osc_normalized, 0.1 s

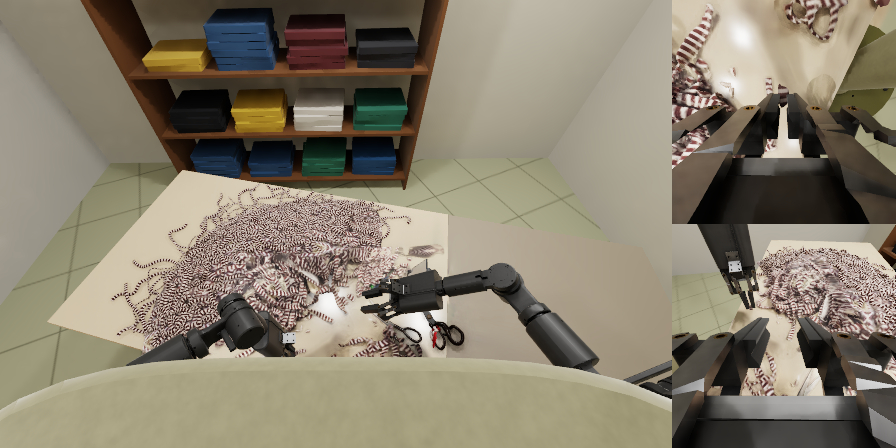R 464 -73 225, 10 80 -59, 99 -13 0, 31. L 372 151 76, 0 -23 -97, -99 -12 3, 8. Base. Camera 120 0 980, 64 2 -77, 0 -100 -2

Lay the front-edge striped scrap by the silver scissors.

[0.000, 0.000, 0.000, 0.000, 0.000, 0.000, 0.18, 0.024, -0.015, 0.012, -0.019, 0.000, -0.013, 0.91, 0.000, 0.000, 0.000]
